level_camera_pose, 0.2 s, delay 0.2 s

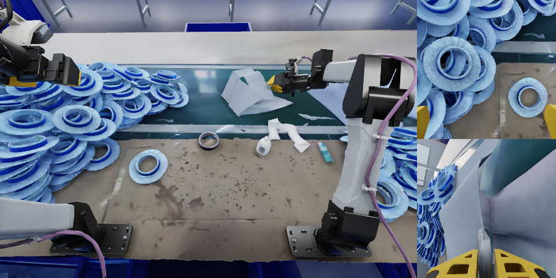R 248 465 625, -85 35 39, 45 87 20, 8. L -363 254 360, 0 88 47, 100 0 0, 93. Camera 573, -1 80 60, 100 1 0
R562616406415535539545587520008 L409564340500588547600500500093

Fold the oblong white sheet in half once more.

R575627411418535545547587517000
